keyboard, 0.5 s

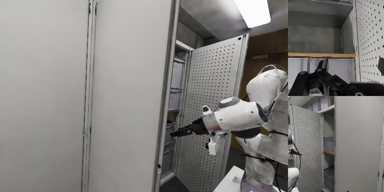R 183 228 535, -64 53 56, -67 -1 -74, 88. Camera 832, 1 9 100, 100 -9 0

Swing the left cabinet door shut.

> a9 s108 i6 q6 j7 x1
